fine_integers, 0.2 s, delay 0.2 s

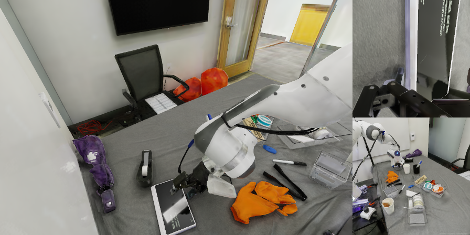R 578 428 38, 19 67 -72, 22 68 70, 87. Camera 307 606 660, 66 -43 -61, -56 -82 -3
57803,42835,3768,4196,27943,11370,8746

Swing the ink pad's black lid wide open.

58046,43758,3986,4231,27961,11278,8743
